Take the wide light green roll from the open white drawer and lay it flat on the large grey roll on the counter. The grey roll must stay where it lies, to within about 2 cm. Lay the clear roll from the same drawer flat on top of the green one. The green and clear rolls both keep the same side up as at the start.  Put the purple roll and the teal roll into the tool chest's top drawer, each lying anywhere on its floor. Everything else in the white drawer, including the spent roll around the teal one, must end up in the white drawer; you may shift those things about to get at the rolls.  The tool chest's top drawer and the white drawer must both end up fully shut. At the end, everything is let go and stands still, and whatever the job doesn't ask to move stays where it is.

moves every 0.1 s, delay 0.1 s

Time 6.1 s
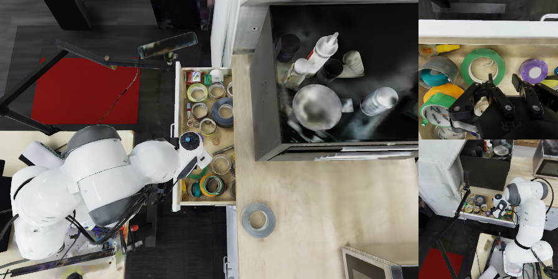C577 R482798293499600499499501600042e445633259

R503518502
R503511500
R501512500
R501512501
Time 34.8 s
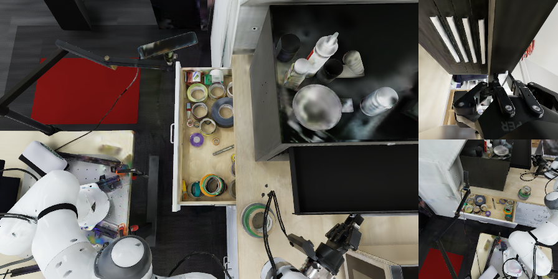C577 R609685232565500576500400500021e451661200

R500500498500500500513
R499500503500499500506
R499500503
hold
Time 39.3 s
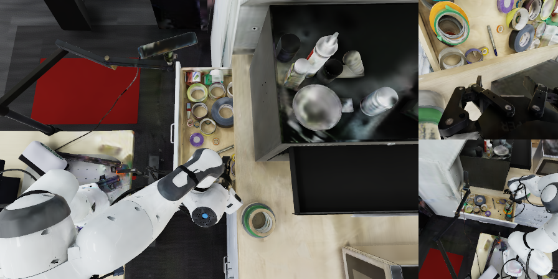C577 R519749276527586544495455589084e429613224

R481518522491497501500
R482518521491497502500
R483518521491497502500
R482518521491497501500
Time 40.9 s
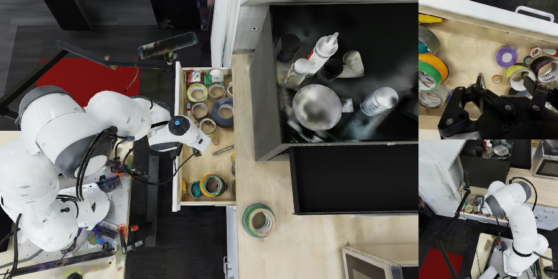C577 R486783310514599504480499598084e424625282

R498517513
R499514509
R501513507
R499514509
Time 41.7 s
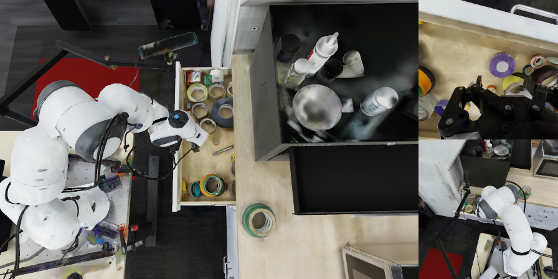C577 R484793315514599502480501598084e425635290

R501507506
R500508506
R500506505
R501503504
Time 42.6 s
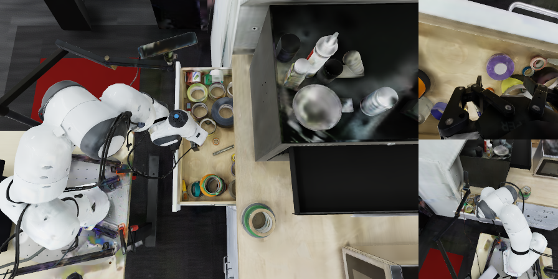C577 R484796317514599502480500598084e427638291

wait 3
R500512501500498500500
R500522501
R502525501500498500500
R502518501
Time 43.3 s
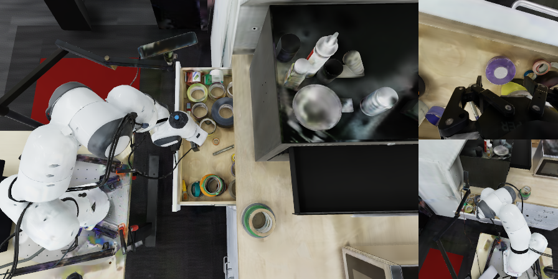C577 R484802317514599503478501598084e428641292

R501511502
R500510501500499500500
R501510501
R501508501500499500500
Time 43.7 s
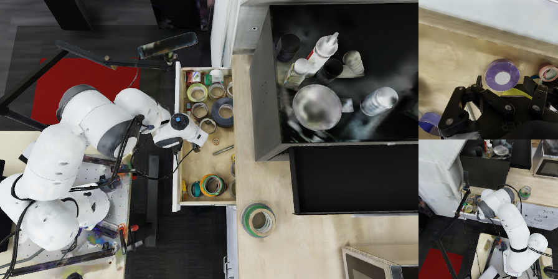C577 R484808318514599503477501597084e431647293

R500507501
R500507500500499500500
R501506500
R501503500
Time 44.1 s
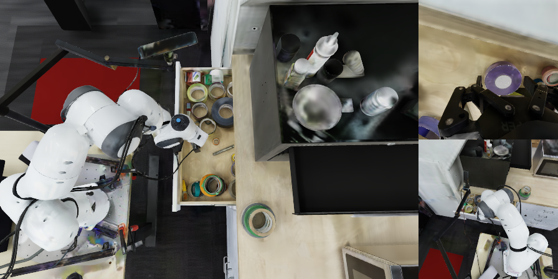C577 R484811318514599503476501597084e432650294

R500501501
hold
R500500500
R501501500500499500460
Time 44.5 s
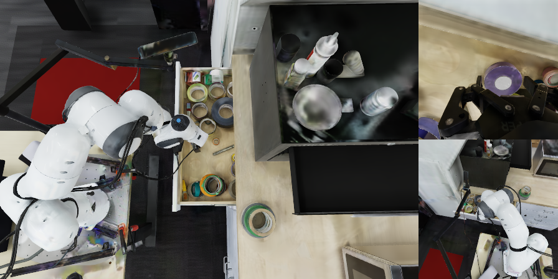C577 R484811318514599503476501597084e432650294

R501501500500499500460
R500501500500500500460
R500500500500500500460
R500500500500500500460
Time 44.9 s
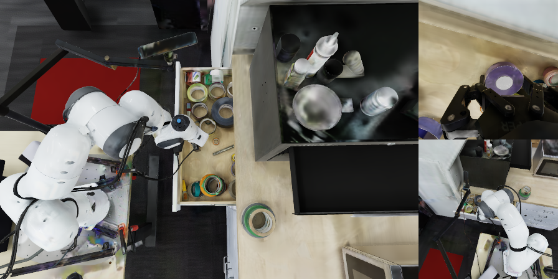C577 R484811318514599503475501597073e432650293

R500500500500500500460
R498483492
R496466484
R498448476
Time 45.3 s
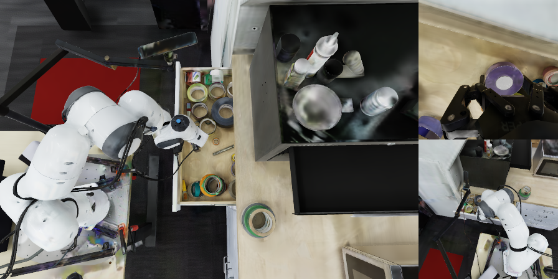C577 R484806315515599503475501597073e431645291

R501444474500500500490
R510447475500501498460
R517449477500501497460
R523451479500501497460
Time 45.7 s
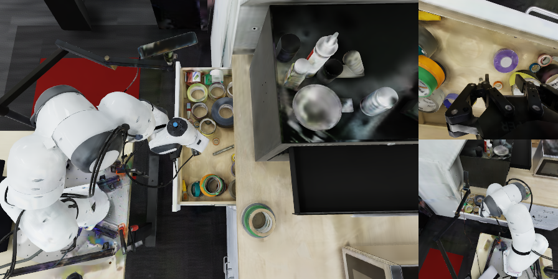C577 R488783306518598504477501597048e427629283

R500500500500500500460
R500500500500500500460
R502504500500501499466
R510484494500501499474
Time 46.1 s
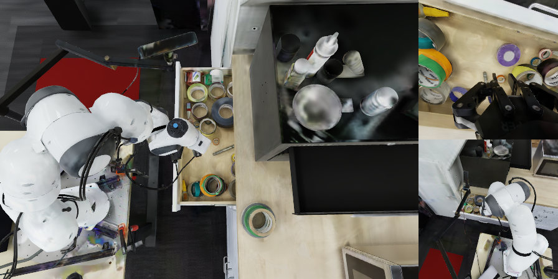C577 R491780304520598504478501597017e425625281

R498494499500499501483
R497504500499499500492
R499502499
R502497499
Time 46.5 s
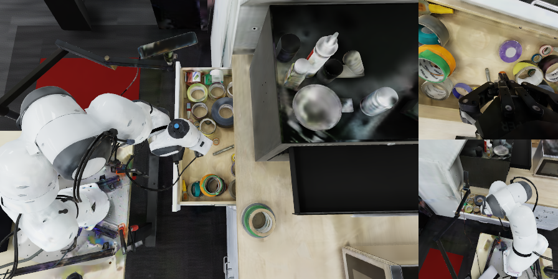C577 R491778304519598504477501597000e424623279

hold
hold
hold
hold
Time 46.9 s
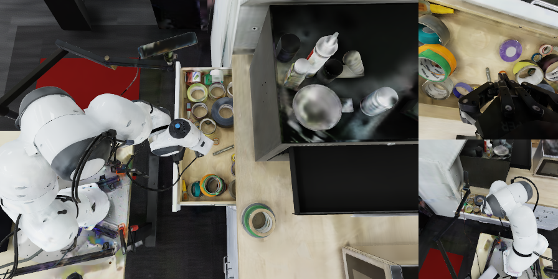C577 R491778304518598503477501597001e424623280

hold
R497510504500500500540
R494519508500500500540
R493526511500501501540
R494524510501501501540
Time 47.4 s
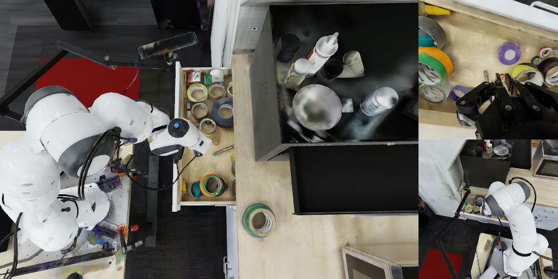C577 R489785306518598503477501597020e426627282

R495521510501500501540
R494522509500500501540
R494523510500500501540
R494522511500501501539
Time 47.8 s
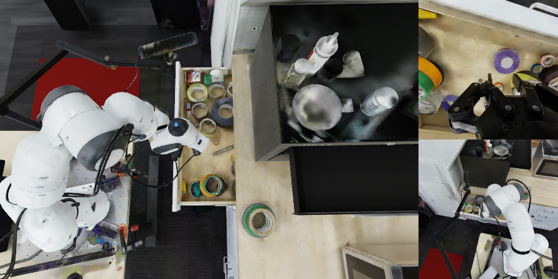C577 R486794310516599503476501597053e430634286

R494524510500501501531
R495524508500501501523
R497517507501500500515
R499513503501500500507
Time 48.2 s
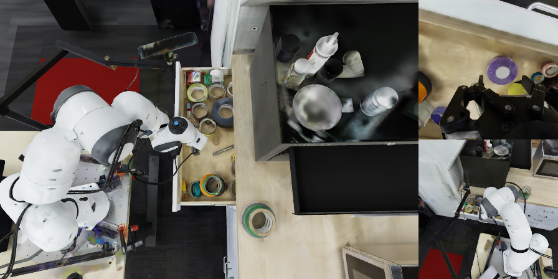C577 R483803313515599503477501597084e432642289

R501512501
R501514501
R501512502
R500508502
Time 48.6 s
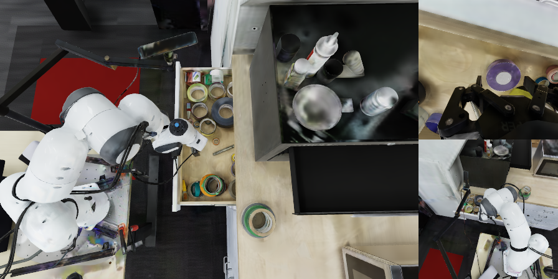C577 R484807313515599503477500597084e434646290

R501507502
R500507501
R500507501
R500506501
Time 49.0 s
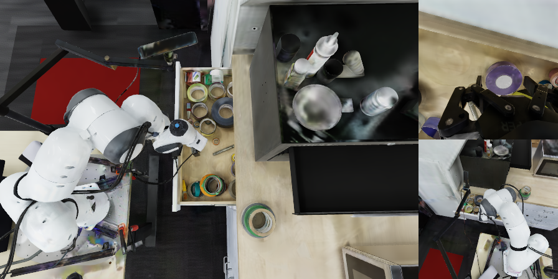C577 R483810313515599503477500597084e435649291

R501504501
R501502501
R500500501500500500460
R500500501500500500460
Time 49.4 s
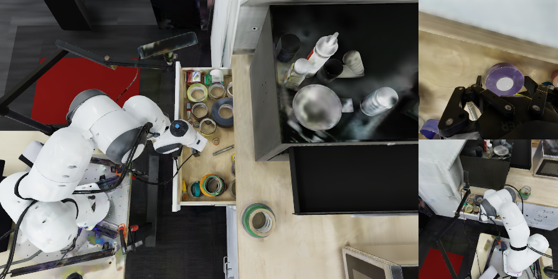C577 R484811313515599503477500597081e435650291

R500500501500501501460
R500501501500501501460
R500501500500500500460
R500501500500500500460
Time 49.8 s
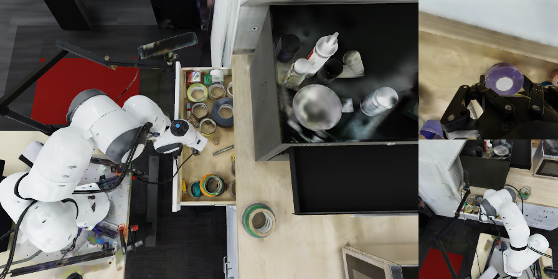C577 R484811313515599503477500597074e435650291

hold
hold
hold
R498482496
R497463492
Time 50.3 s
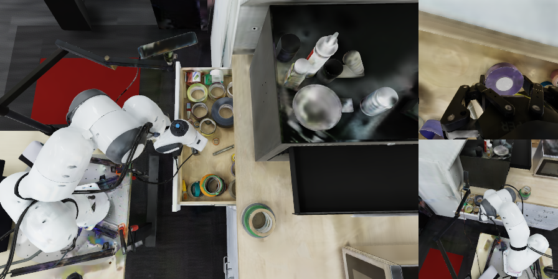C577 R483811313515599503477500597074e434646289

R500443487
R503439484500500499490
R513444482500501497490
R519448481500501497490
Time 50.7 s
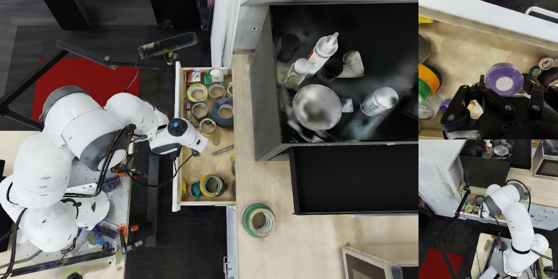C577 R486788307517598504478500598074e428630283

R525449481500501497490
R526449480500501497490
R525450480500502496490
R524451482500502496490
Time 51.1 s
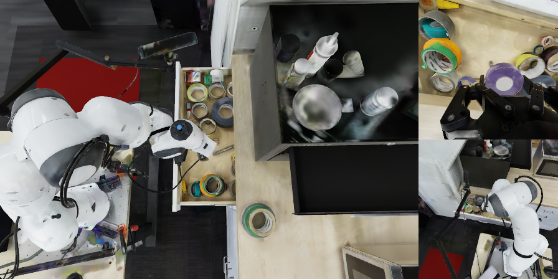C577 R498767299522597504480501598074e421617274

R525451482500502496490
R525450482501502497490
R525450481501501497490
R525450481500501497490
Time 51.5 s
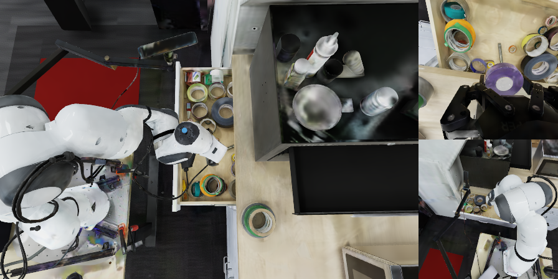C577 R510747292528596504482501598074e413608265

R526451482500502496490
R525451484501502496490
R525451482501502497490
R525451481500502497490
